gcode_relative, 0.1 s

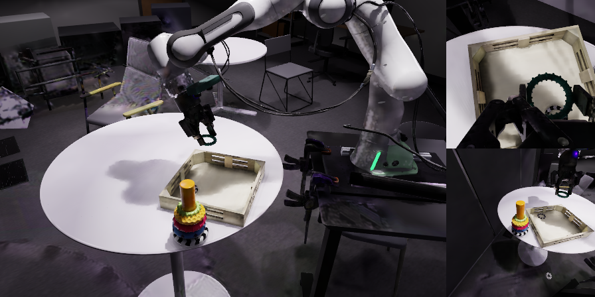R 574 145 197, -48 21 -85, 39 92 1, 64. Camera 405 1069 741, 11 -84 -53, -99 -13 0

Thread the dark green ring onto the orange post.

G91 G1 X1.1 Y28.7 Z6.4 A0.2 B0.4 C-2.4 S44.2
